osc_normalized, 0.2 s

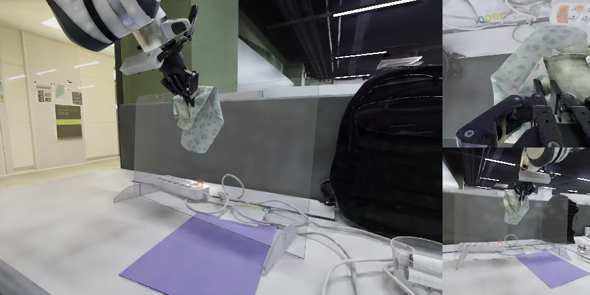R 621 34 357, 61 -12 -78, 19 98 1, 13. Camera 86 -335 303, 89 45 -12, 45 -89 1

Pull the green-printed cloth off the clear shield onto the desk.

[-0.016, 0.001, 0.114, 0.000, 0.000, 0.000, 1.00]
